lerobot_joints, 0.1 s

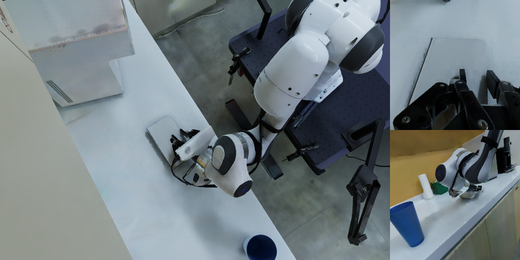R joints 9 25 6 -119 -70 113 -34, 577 -45 32, 19 -82 -54, -98 -17 -9, 34. Camera 674 239 1082, -14 -25 -96, -86 50 0
{"j1.pos": 9.0, "j2.pos": 25.2, "j3.pos": 6.1, "j4.pos": -119.3, "j5.pos": -70.2, "j6.pos": 113.4, "j7.pos": -33.7, "grip.pos": 39}

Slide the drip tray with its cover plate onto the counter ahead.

{"j1.pos": 9.0, "j2.pos": 24.9, "j3.pos": 6.3, "j4.pos": -119.4, "j5.pos": -69.3, "j6.pos": 113.1, "j7.pos": -34.0, "grip.pos": 0}
